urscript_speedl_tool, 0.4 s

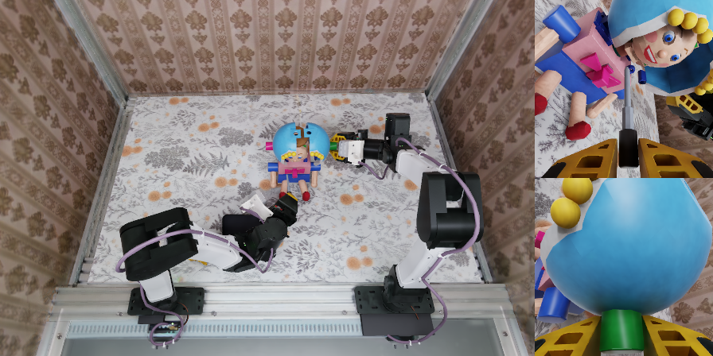R 171 800 555, -87 34 36, 2 -70 72, 24. L 36 830 404, 38 22 90, 45 -89 3, 11. Camera 958, -2 87 49, 100 3 0

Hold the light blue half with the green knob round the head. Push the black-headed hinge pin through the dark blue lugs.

speedl(in_tool([0.008, -0.001, 0.015, 0.00, 0.00, -0.01]), a=5) # right
rq_move(255) # right
speedl(in_tool([-0.029, 0.005, 0.039, 0.00, -0.03, 0.00]), a=5) # left
rq_move(255) # left
